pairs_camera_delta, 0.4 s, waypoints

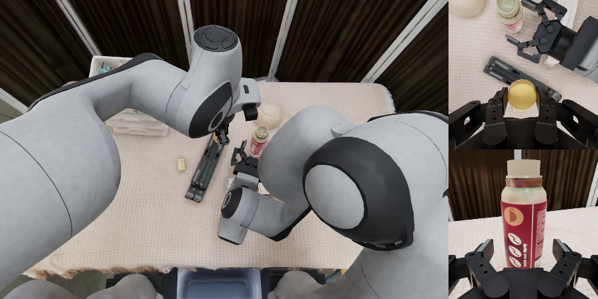R 114 -11 836, 31 -80 52, 95 29 -12, 78. L -10 -44 672, 1 39 92, 17 91 -38, 37. Camera 845, -1 -37 -93

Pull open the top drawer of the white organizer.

R: position x=-64 y=+27 z=-63 rotation rx=-2.1 ry=-0.5 rz=-0.6 | L: position x=-144 y=+45 z=-32 rotation rx=+0.9 ry=+1.1 rz=+1.7 grip=-37
